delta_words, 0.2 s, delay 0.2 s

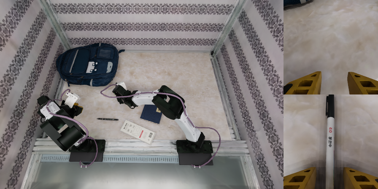R -130 941 527, -29 75 59, 89 0 45, 30. L -379 868 411, 37 74 56, 83 1 -55, 29. Camera 954, 0 87 49, 100 0 0

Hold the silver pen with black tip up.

R close 30 L open 1
